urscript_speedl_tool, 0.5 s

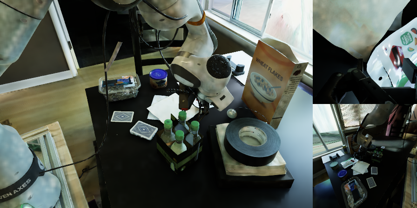R 173 591 689, 3 84 54, 6 -54 84, 66. Camera 621, -2 65 76, 100 3 0

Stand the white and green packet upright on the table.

speedl(in_tool([0.001, 0.001, 0.000, 0.00, 0.00, 0.00]), a=5)
rq_move(179)
